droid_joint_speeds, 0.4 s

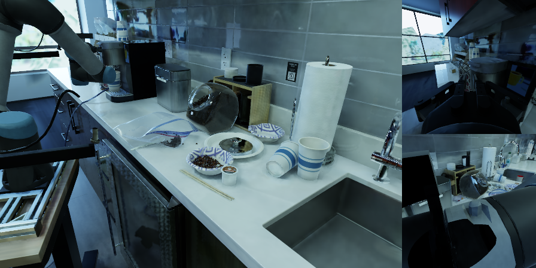R joints -122 -65 109 -219 -68 -2, 172 712 298, 16 98 -8, 99 -16 0, 18. Camera 391 -888 460, 22 89 -40, 97 -23 1

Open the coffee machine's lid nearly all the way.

[0.04, 0.10, -0.17, 0.06, -0.04, 0.00, 0.78]
